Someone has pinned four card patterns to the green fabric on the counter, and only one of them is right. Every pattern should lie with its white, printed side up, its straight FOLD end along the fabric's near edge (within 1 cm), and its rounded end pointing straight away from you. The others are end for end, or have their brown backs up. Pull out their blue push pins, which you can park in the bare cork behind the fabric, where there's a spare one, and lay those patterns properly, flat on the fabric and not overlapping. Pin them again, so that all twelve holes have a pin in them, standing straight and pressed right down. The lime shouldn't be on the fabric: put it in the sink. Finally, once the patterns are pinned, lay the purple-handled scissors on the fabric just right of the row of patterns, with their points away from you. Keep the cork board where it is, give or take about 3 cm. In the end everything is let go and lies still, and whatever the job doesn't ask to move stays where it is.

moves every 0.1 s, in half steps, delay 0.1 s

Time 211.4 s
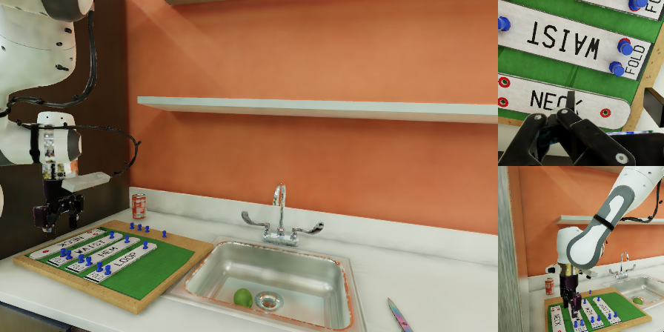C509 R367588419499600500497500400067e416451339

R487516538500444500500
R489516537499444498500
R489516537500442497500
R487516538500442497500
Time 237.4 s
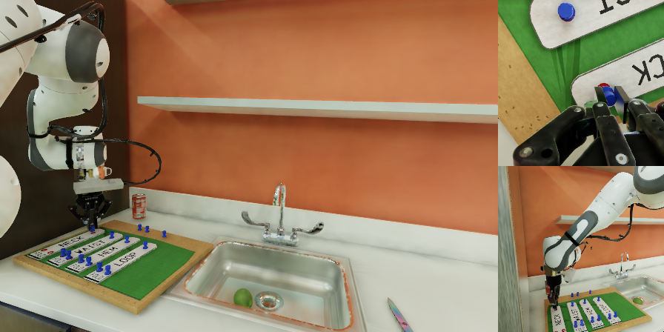C509 R367597451500600500432500427012e410470359

R499520506
R499522506
R499520506
R499516506
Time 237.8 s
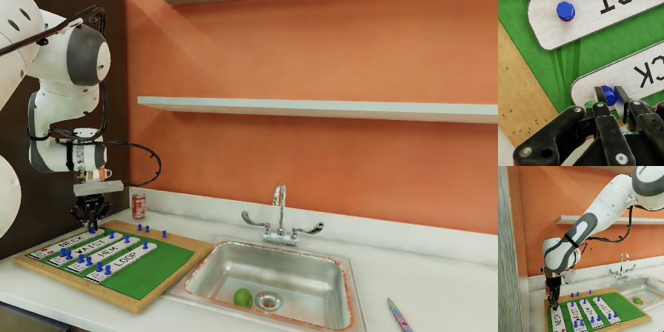C509 R367599451501600499432500427012e409471360

R501516504
R501516504
R501516504
R501516504
R501516504
R501516504
R501516504
R501516504
R501516504
R501514504
R501514504
R501506502
R502498496
R502498496504500502533
R502498496504500502533
R502498496504500502533
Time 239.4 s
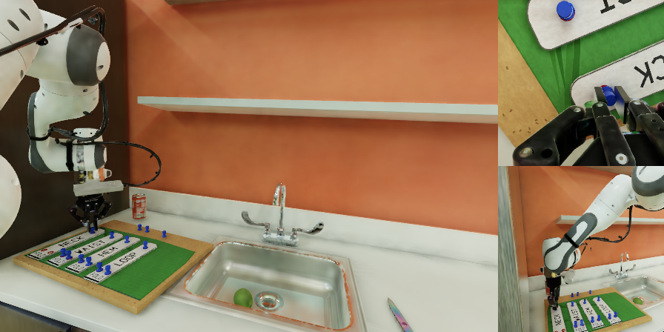C509 R367599451501600499432500427017e409471360

R502496496502500503525
R502494496503500500517
R502492496501500502508
R502492496
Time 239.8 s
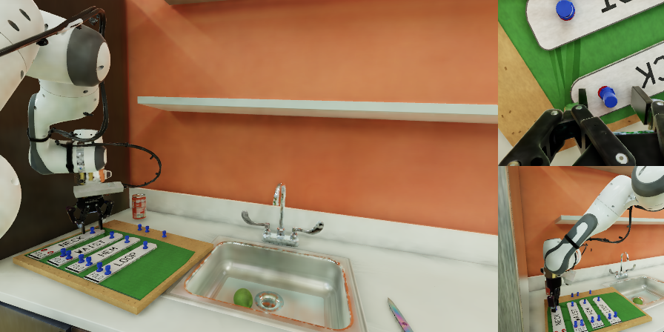C509 R367600452500600500432500427046e409471360

R502490496
R502490496
R502492496
R502494496
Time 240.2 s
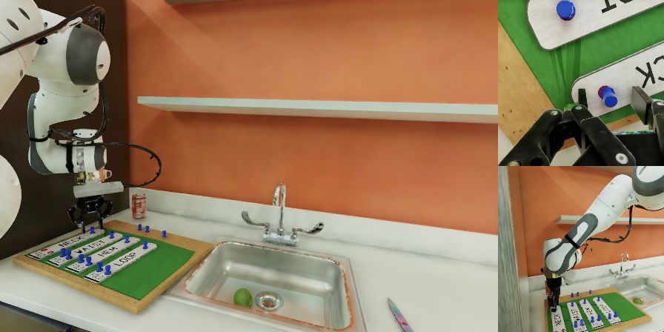C509 R367599452500600501432501427046e409471359

R500498497
R500500497
R499480498
R499458498
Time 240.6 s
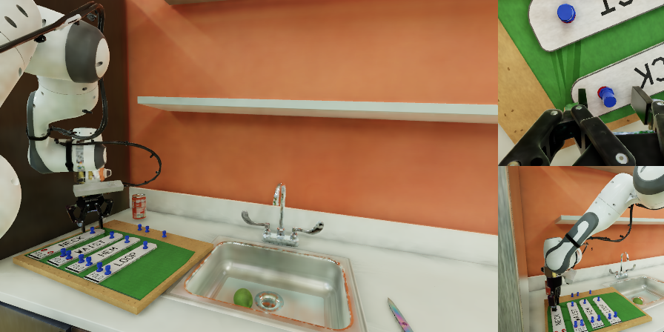C509 R367598451500600501432501427046e410469358

R526450510
R554452516
R573462518
R589478521494498499500
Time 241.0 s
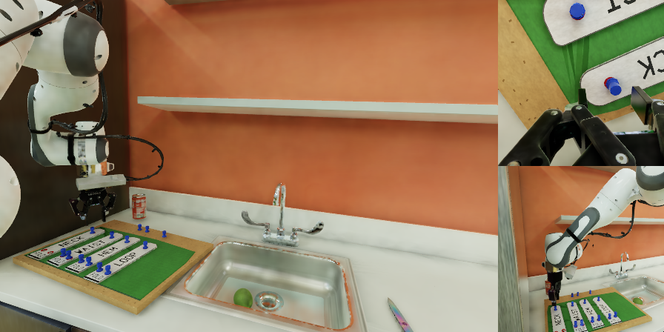C509 R371592454500600503431502428046e411468357

R593490523493498498500
R591498524492498499500
R567500520493498501500
R564500526493496501500
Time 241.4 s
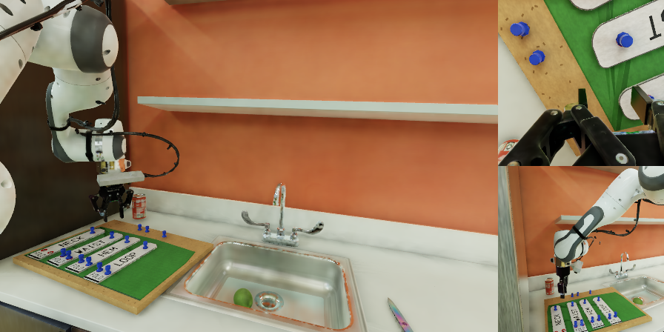C509 R387590458501600503430502428046e416466357

R566500532493496501500
R573502537493496501500
R556506532494498502500
R551518531494498502500
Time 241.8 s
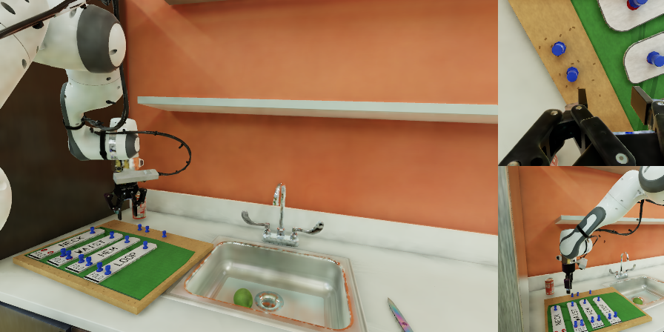C509 R396589461501600503431503428046e419467357

R541528529493496503500
R530530525493496503500
R516538520493496503500
R505540516494498502500
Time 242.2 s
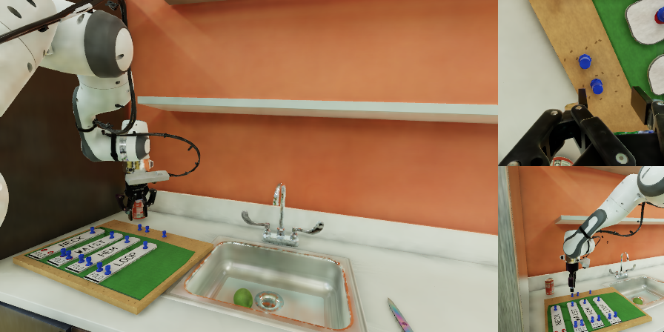C509 R404591463501600502431502428046e422469359

R496542514494498502500
R493538513
R494534515
R494532518
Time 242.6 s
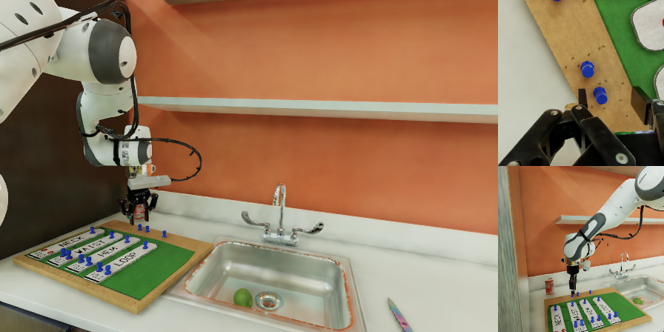C509 R404595463501600500431500428046e422471360

R495528519
R493528521
R495530522
R495526522
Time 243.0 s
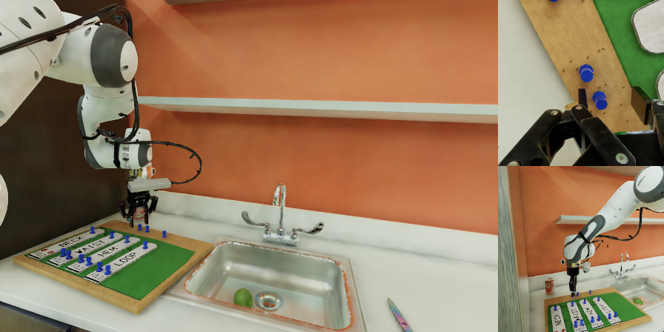C509 R404598462500600499431500428046e422472361

R495522522
R495518522
R495516522
R496514521
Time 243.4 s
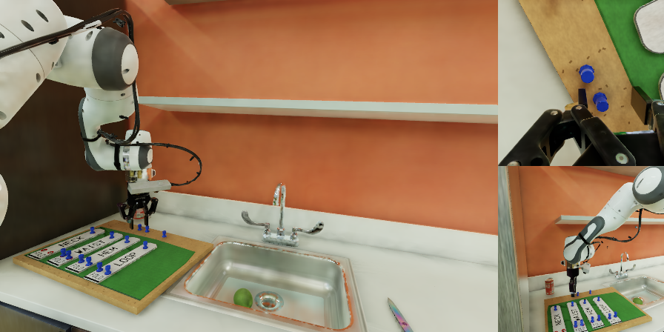C509 R403599463500600499431499428046e422473362

R498512514
R501506507
hold
R502496499
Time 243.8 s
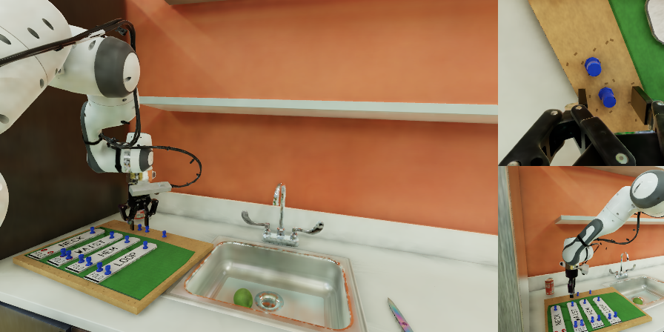C509 R403601465500600500431499427046e422476364

R503494498
R502496496
R503496495
R502498493
R502498493
R502498493
R502498493
R502498493
R502498493499500498460
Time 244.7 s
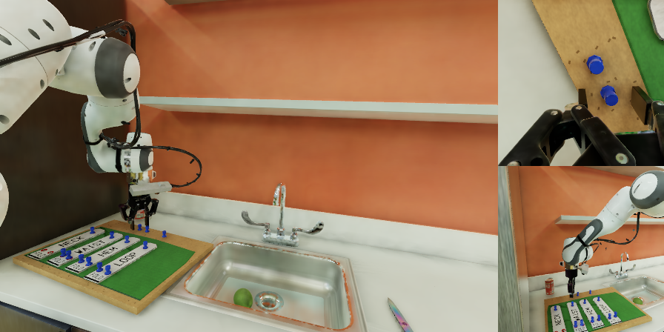C509 R403601466500600500432500427046e422476364

R502498493499500498460
R502498493499500498460
R501496494499500498466
R501496494500500500474
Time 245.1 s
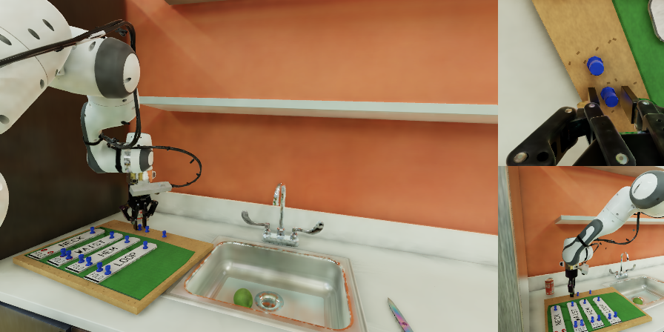C509 R403601465500600500432500427021e422476364

R500496497500500500483
R500496497500502500487
R500498497500502500487
R500500497500502500487
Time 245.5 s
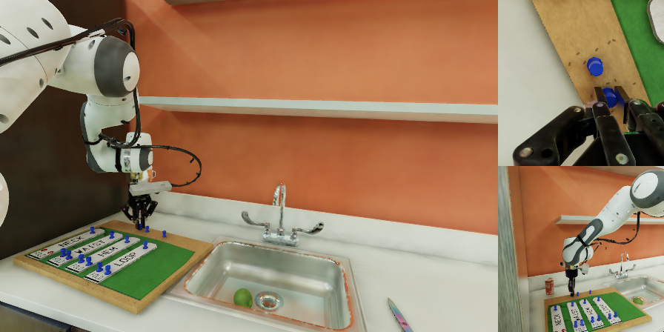C509 R403600465500600500432500427013e422476364

R498500497
hold
hold
hold
R498488497
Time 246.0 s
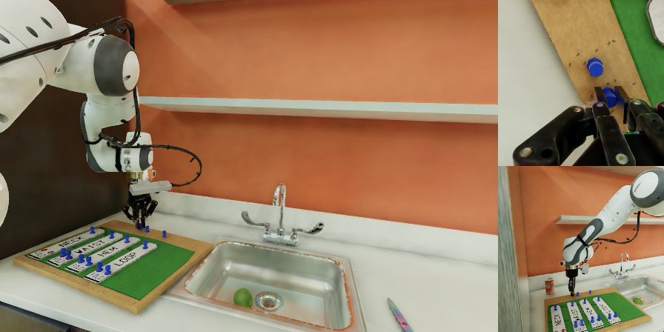C509 R403600465501600500431500427013e422475363

R498476497
R498458497
R498446497
R496438498
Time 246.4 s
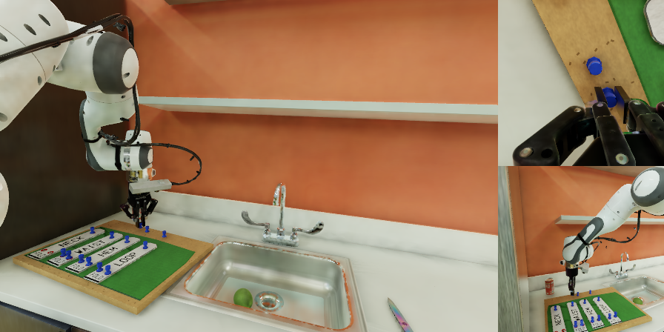C509 R404597465501600500431501427013e422473362

R496438501
R488442494
R479446486
R458464464
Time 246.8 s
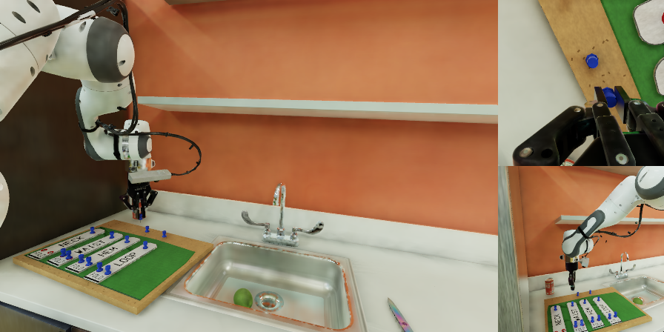C509 R404588464503600500432502427013e421469359

R442478447498500507490
R433488436498500507490
R428492432501500507490
R426494433503502507490
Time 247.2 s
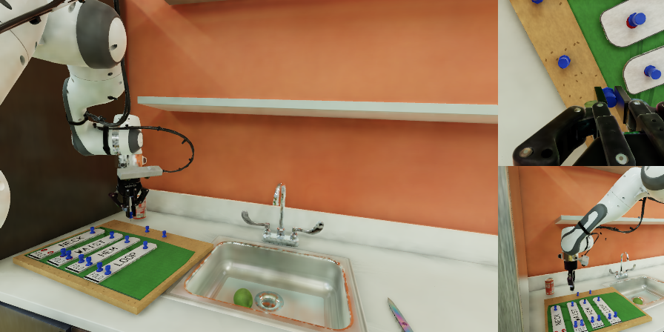C509 R396586455503600498432500426013e419464354

R426494436505502506490
R445494457505502506490
R444492458506502508490
R441492458506502508490
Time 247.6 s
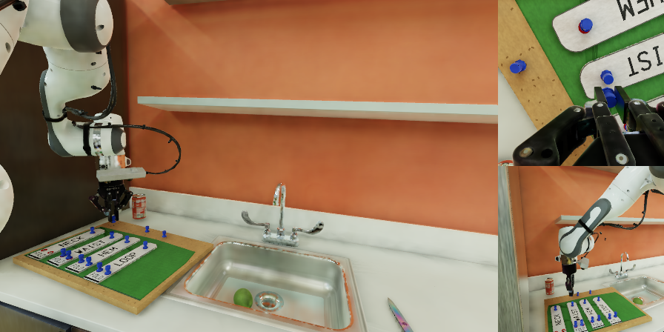C509 R388586445504600497432500426013e416459349

R432492450506502508490
R443492464506502508490
R438492460506502508490
R435490457506502508490
